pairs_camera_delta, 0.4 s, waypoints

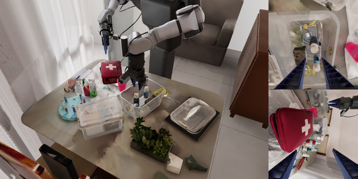R -210 -297 1353, 18 87 -45, 8 -47 -88, 90. L 15 -12 1060, 0 77 64, -70 -46 55, 41. Camera 818, 1 -77 -64

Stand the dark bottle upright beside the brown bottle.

R: rotation rx=-0.1 ry=+0.0 rz=+0.0 grip=+1 | L: position x=-3 y=+40 z=+34 rotation rx=+0.3 ry=-0.1 rz=+0.0 grip=+1
